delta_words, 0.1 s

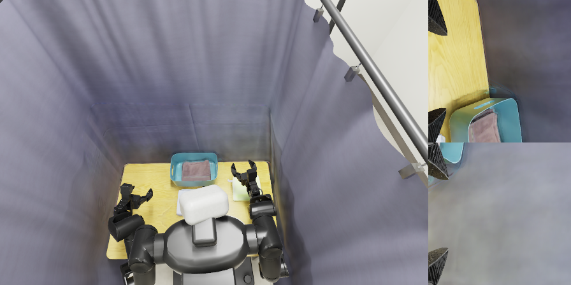R 141 1222 617, -20 30 93, 98 0 21, 88. L -421 1219 456, 12 61 79, 99 1 -16, 92. Camera 1437, -1 85 52, 100 2 0

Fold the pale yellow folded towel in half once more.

R left 13 down 31 near 20 tipnear 3 cw 2 tipright 2 close 36
